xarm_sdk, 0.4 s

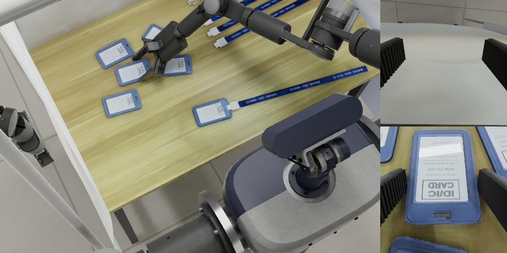R 629 76 12, 12 69 -71, 99 -17 0, 67. L 455 422 226, 25 -2 -97, 97 6 25, 74. Camera -137 310 1518, 32 -17 -93, -48 -88 0
right.set_servo_cartesian([629.4, 76.2, 11.7, -179.8, -44.4, 80.1])
right.set_gripper_position(765)
left.set_servo_cartesian([454.9, 422.2, 225.8, 165.8, 2.0, 93.1])
left.set_gripper_position(842)

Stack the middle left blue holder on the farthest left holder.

right.set_servo_cartesian([626.8, 81.9, 46.4, -179.8, -44.4, 80.1])
right.set_gripper_position(658)
left.set_servo_cartesian([453.8, 419.9, 225.8, 165.8, 2.0, 92.9])
